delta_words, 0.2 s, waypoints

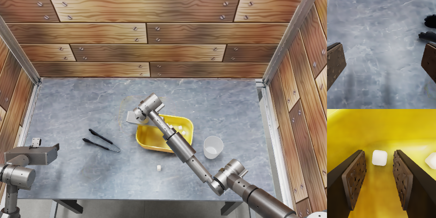R -75 1155 569, 7 94 33, 98 -1 -19, 27. L -478 1041 412, 2 81 59, 100 -1 -1, 78. Camera 1188, -1 87 49, 100 1 0

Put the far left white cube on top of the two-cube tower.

R right 1 down 10 away 3 tipaway 0 close 1 L left 2 down 1 near 1 tipaway 0
